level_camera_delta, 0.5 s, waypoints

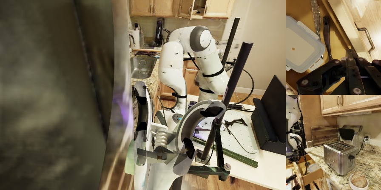R 104 781 434, -17 98 -5, 71 9 -69, 2. Camera 759, 0 57 82, 100 0 0

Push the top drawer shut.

R559513497499500495498
